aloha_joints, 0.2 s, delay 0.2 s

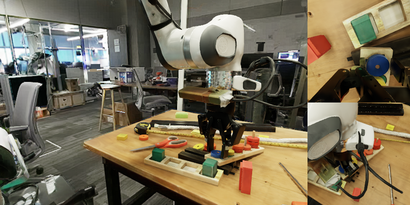R joints -2 16 -3 -130 -1 141 5, 510 -44 48, -10 -2 -99, 15 99 -4, 40. Camera 63 -305 298, 63 74 -22, 76 -65 -3
[-0.027, 0.273, -0.048, -2.276, -0.011, 2.468, 0.085, 0.50]

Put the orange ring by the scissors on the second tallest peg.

[-0.027, 0.232, -0.044, -2.265, -0.006, 2.410, 0.081, 0.58]
